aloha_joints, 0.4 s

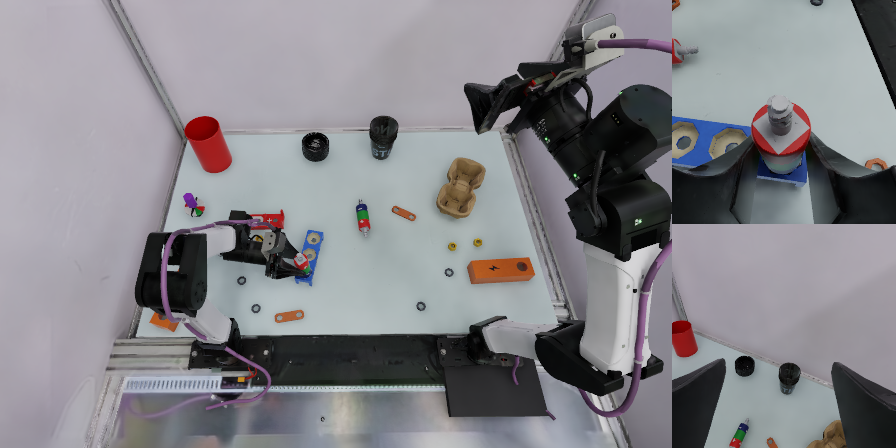R joints 18 71 121 -41 -5 -4, 270 -202 611, 91 39 15, 38 -92 8, 88. L joints -4 93 38 -34 77 88, 212 134 87, -6 -98 -21, -100 6 1, 36. Camera -183 30 969, 51 1 -86, 0 -100 -2
[-0.077, 1.619, 0.657, -0.599, 1.347, 1.541, 0.41, 0.307, 1.238, 2.112, -0.724, -0.091, -0.063, 1.00]

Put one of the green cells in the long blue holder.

[-0.076, 1.647, 0.640, -0.599, 1.341, 1.542, 0.26, 0.307, 1.238, 2.112, -0.724, -0.091, -0.063, 1.00]
